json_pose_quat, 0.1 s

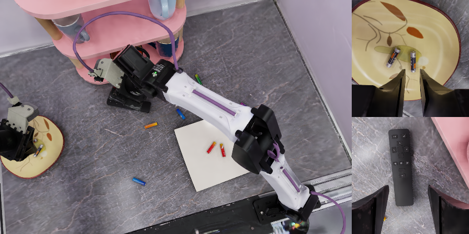R 448 75 71, 31 52 -80, 87 -50 2, 60. L 369 411 59, 26 -24 -94, -66 -75 1, 20. Camera 155 13 746, 27 -8 -96, -26 -97 1
{"right": {"position": [0.448, 0.075, 0.071], "rotation": [0.152, -0.819, -0.478, -0.279], "gripper": 0.060}, "left": {"position": [0.369, 0.411, 0.059], "rotation": [0.066, 0.921, -0.347, 0.165], "gripper": 0.020}}

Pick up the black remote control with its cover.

{"right": {"position": [0.445, 0.091, 0.062], "rotation": [0.168, -0.803, -0.497, -0.282]}, "left": {"rotation": [0.065, 0.921, -0.347, 0.166], "gripper": 0.021}}
